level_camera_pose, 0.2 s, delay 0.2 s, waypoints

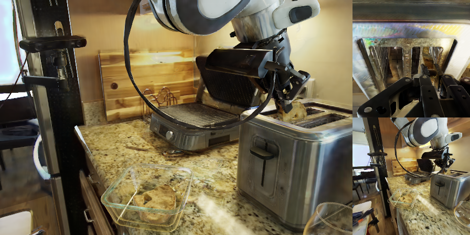R 225 130 491, 43 86 25, -49 -1 87, 12. Camera 345, -1 30 96, 100 2 0
R556533373543586525451499587012

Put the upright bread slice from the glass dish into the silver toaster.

R559534374544586524452500588011
